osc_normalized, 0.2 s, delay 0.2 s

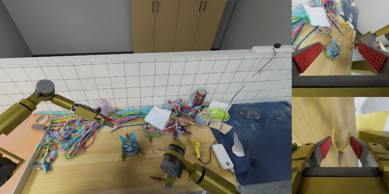R 313 -124 49, -1 0 -100, -99 14 1, 48. L 533 176 255, -4 -81 -59, -76 -36 54, 83. Base. Camera 63 0 883, 74 -1 -67, -1 -100 1

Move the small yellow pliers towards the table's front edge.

[0.002, 0.018, -0.018, -0.006, 0.006, -0.135, 0.10, 0.000, 0.000, 0.000, 0.000, 0.000, 0.000, -1.00, 0.000, 0.000, 0.000]
